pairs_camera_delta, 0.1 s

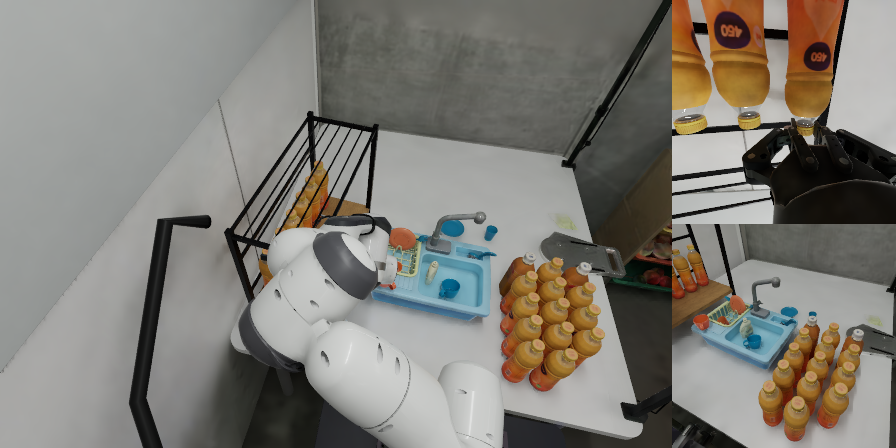R -186 77 1030, -99 -13 9, -16 75 -65, 32. Camera 1152, 0 -65 -76

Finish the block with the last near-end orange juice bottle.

position x=+40 y=+0 z=+0 rotation rx=+0.3 ry=+0.1 rz=+0.4 grip=-32
